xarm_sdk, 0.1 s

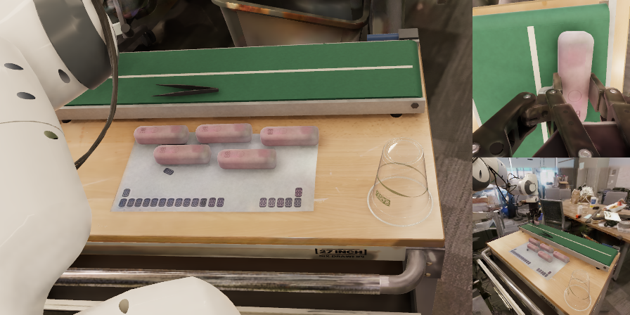R 722 338 65, -1 0 -100, 100 -8 -1, 30. Camera -120 -195 697, 66 22 -72, 15 -98 -16
arm.set_servo_cartesian([722.2, 338.5, 65.2, -179.6, -0.2, 85.2])
arm.set_gripper_position(292)

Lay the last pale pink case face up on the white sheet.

arm.set_servo_cartesian([721.6, 338.1, 86.6, -179.6, -0.2, 85.3])
arm.set_gripper_position(0)
